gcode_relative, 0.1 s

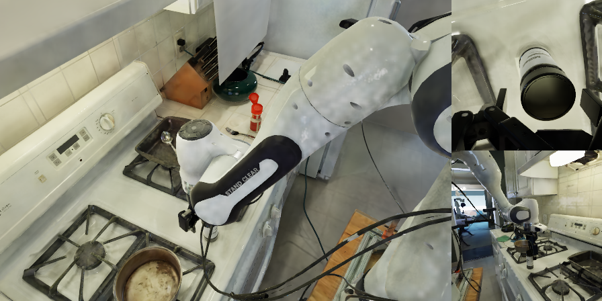R 461 91 63, 0 0 -100, 7 100 0, 83. Camera 151 396 783, 43 -56 -71, -79 -61 0

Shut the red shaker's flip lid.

G91 G1 X-0.1 Y0.4 Z0.0 A0.0 B0.0 C0.0 S83.3
